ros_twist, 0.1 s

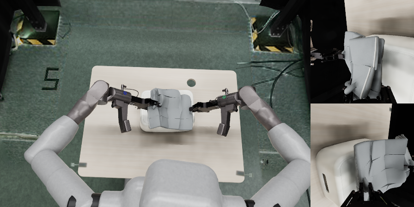R 423 -111 164, -1 77 -64, 0 64 77, 9. L 424 61 186, 1 -81 -59, 0 59 -81, 47. Camera 33 49 1286, 35 1 -94, 4 -100 0

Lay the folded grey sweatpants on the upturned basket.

right_twist: {linear: {x: 0.054, y: 0.007, z: -0.059}, angular: {x: -0.02, y: -0.03, z: 0.00}}
right_gripper: {position: 0.000}
left_twist: {linear: {x: 0.052, y: 0.009, z: -0.047}, angular: {x: -0.06, y: -0.01, z: 0.00}}
left_gripper: {position: 0.007}
